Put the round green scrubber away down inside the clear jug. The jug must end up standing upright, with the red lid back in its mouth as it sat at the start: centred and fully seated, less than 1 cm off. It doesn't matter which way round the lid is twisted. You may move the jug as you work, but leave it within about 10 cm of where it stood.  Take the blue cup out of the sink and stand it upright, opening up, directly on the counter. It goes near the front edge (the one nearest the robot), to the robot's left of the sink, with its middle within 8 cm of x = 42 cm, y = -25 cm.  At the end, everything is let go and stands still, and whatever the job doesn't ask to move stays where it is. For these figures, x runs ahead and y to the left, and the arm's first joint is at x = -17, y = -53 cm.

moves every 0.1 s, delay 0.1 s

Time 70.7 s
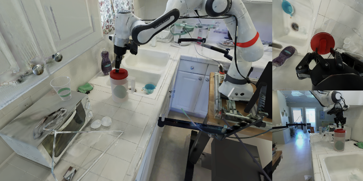C539 R470636474485599504494503400059e598547483

R539487531498500492500
R543496530497499491500
R545501529497499490500
R537501520497499493500
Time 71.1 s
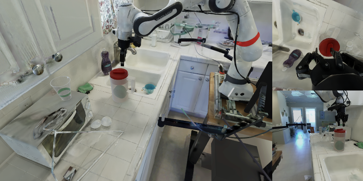C539 R480633485494600505492504400059e602542485

R536500519497499493500
R539500520497499493500
R542499524497499492500
R535499519497499494500
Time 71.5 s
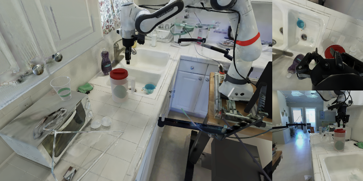C539 R489634493502600505491505400059e605540487

R536499520497499493495
R538499522497499493495
R541499525497499492500
R533499520497499494500
